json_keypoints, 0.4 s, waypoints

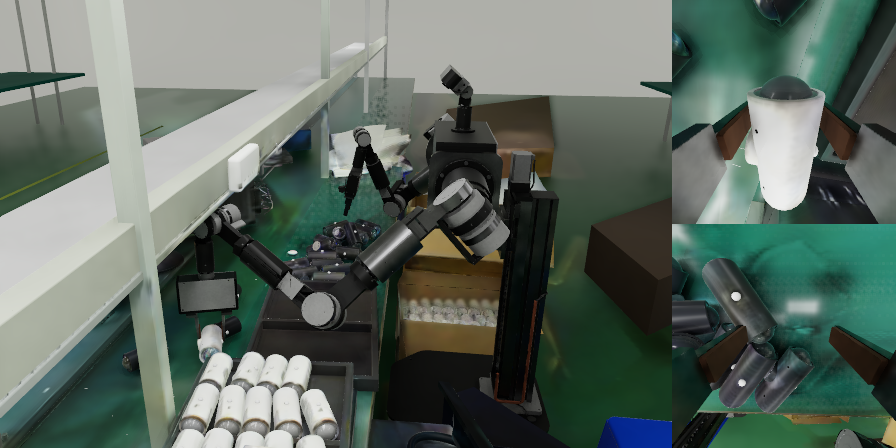R 399 -464 95, 21 2 -98, 0 -100 -2, 74. L 615 533 83, 0 0 -100, -95 -31 0, 52. Camera 125 1768 854, 13 -93 -34, -99 -14 0
{"right": {"points": [373.5, -466.6, 212.2, 399.0, -417.4, 95.8, 399.3, -511.4, 94.2]}, "left": {"points": [615.8, 532.9, 203.1, 581.4, 522.1, 83.1, 649.4, 544.4, 83.0]}}

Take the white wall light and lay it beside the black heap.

{"right": {"points": [377.3, -386.0, 247.1, 396.8, -329.4, 133.0, 424.1, -419.3, 131.8]}, "left": {"points": [561.0, 442.1, 202.3, 538.4, 422.0, 82.9, 576.4, 461.7, 81.7]}}
